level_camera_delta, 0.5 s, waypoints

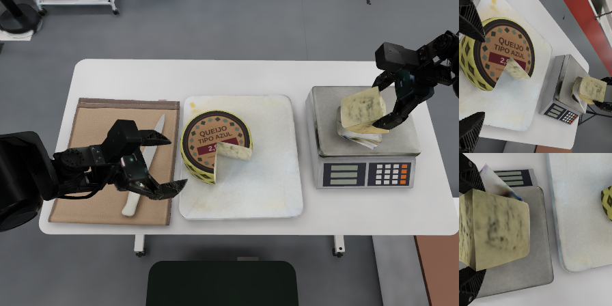R 377 693 395, -26 97 3, 11 0 99, 85. L -97 650 240, 69 64 33, 43 0 -90, 95. Camera 866, 1 93 37, 100 -1 0

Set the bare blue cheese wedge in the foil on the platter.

R499522494500499500489 L500500500500500500500
